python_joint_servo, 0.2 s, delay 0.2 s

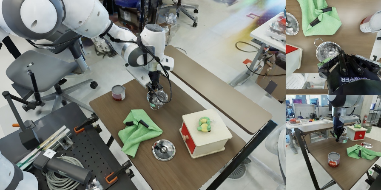R joints 29 43 -20 -101 20 140 -4, 641 115 72, -1 -1 -100, -3 100 -1, 8. Camera 224 -409 806, 38 54 -75, 82 -57 0
arm.servo_j([0.504, 0.753, -0.354, -1.762, 0.348, 2.443, -0.064])
arm.gripper.move(0.008)

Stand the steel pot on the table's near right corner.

arm.servo_j([0.448, 0.637, -0.374, -1.932, 0.353, 2.512, -0.163])
arm.gripper.move(0.000)
